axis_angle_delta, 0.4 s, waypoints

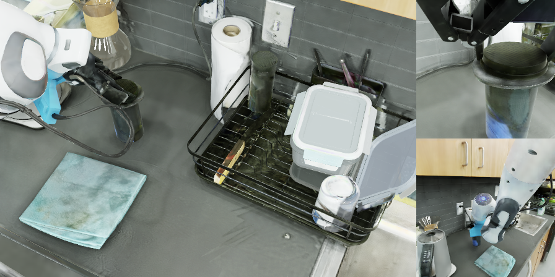R 598 65 162, 50 -39 -77, -58 -81 3, 70. Camera -51 -419 918, 60 27 -76, 41 -91 0

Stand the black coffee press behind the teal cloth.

position: 0.8 -0.5 -2.1; rotation: 0.69 -0.63 -0.34 1.9; gripper: 2.9
